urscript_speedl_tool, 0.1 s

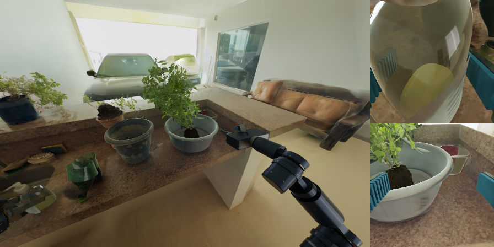R 238 352 527, -29 26 92, 95 -1 30, 80. L -621 512 267, 39 41 82, 90 -1 -43, 56. Base. Camera 589, 0 51 86, 100 0 0

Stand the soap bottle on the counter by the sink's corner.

speedl(in_tool([0.000, 0.000, 0.000, 0.00, 0.00, 0.00]), a=5) # right
rq_move(32) # right
speedl(in_tool([-0.051, 0.005, 0.018, 0.00, 0.00, -0.03]), a=5) # left
rq_move(214) # left
set_base([0.000, 0.000, 0.00])
